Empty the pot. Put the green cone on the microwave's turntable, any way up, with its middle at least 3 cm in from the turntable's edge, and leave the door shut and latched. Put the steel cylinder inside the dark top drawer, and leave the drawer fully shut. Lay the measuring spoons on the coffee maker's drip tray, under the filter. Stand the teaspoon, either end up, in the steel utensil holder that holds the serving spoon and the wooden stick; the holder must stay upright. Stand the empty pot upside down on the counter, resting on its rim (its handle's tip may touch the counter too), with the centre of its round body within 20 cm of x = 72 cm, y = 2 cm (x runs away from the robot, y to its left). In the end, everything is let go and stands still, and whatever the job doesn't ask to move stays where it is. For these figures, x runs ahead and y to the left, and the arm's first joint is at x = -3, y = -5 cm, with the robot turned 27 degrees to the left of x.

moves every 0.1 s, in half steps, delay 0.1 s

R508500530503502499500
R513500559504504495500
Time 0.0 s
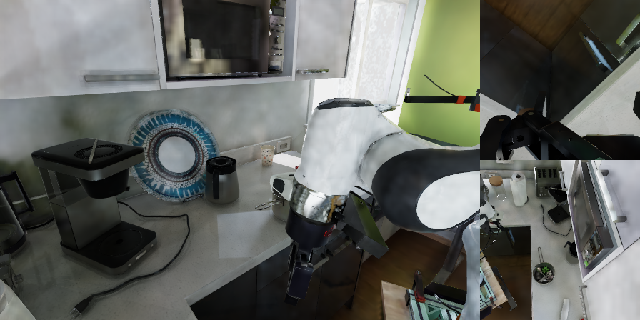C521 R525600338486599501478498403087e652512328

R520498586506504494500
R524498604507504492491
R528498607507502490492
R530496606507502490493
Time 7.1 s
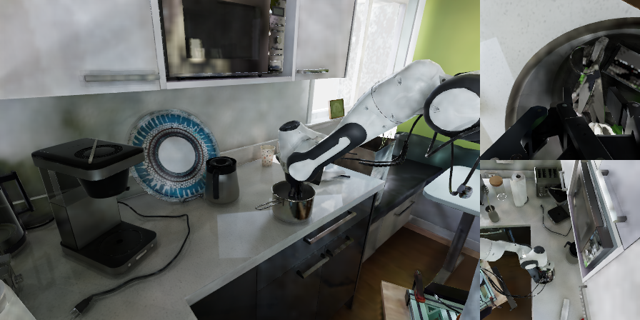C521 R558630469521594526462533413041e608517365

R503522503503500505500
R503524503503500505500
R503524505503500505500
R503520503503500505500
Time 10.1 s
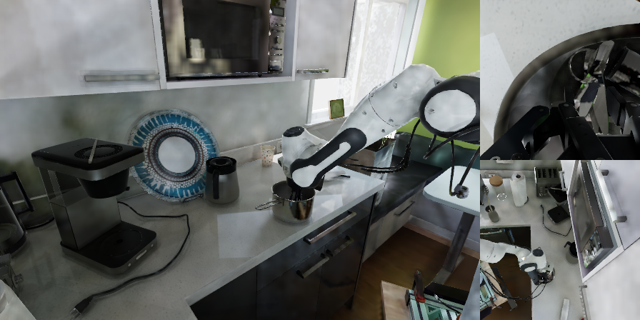C521 R558634469518595527461532414028e608518366

R501502503501500498471
R501500503501500498481
R503502503501500498486
R503502503501500498486
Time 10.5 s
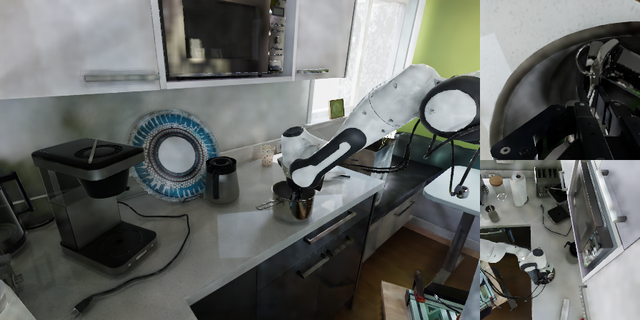C521 R558634469518595527461532414014e608518366

R503502503501500498486
R503502503
R503502503
R503502503
R503502503
R503502503
R503502503
R499484497
R495468494
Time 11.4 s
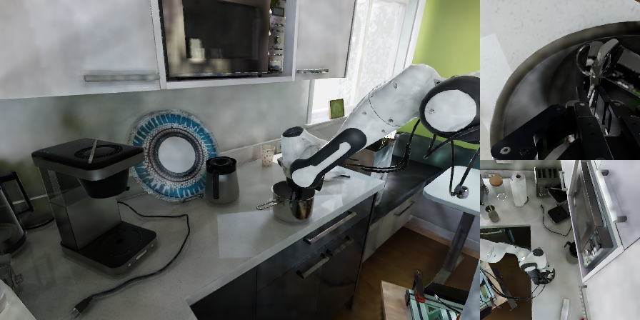C521 R559634469519594527461533414014e608518366

R489446488
R484424483
R486392483
R488366486
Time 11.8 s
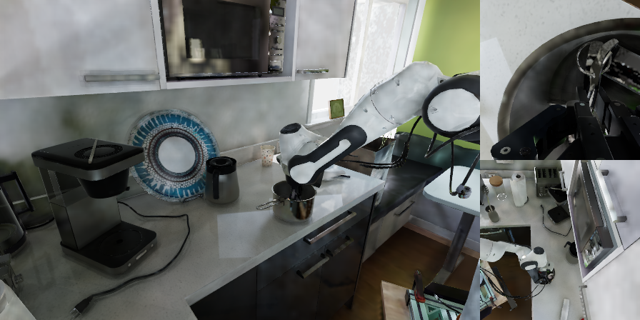C521 R558628468521594526461533414014e609516364

R490350491503498505490
R490346491500496506490
R490348491500494506490
R490352491498494506490
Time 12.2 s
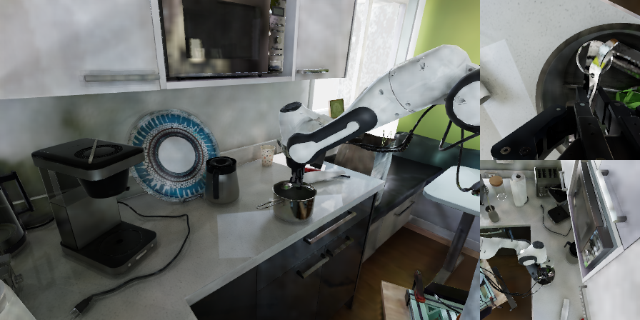C521 R558608468522593528460535415014e614514359

R488356490498494506490
R485358489496492507490
R481400488496492507490
R480440490495492509490
